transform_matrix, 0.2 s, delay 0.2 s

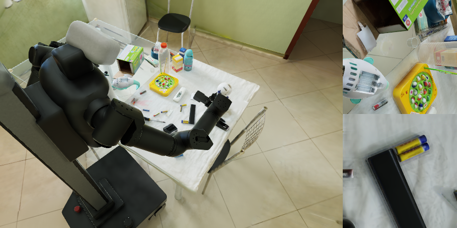R 517 -217 26, -7 27 -96, 96 27 1, 9. L 260 453 209, 74 -31 -60, -37 -93 2, 18. Camera -128 -625 1090, 42 44 -80, 73 -68 1
right matrix: -0.263 0.962 -0.070 0.517 0.923 0.272 0.271 -0.217 0.280 0.006 -0.960 0.026; gripper: 0.009
left matrix: 0.561 -0.372 0.740 0.260 -0.211 -0.928 -0.306 0.453 0.800 0.015 -0.599 0.209; gripper: 0.018

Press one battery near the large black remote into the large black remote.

right matrix: -0.418 0.901 -0.121 0.517 0.865 0.435 0.251 -0.219 0.278 0.000 -0.960 0.023; gripper: 0.000
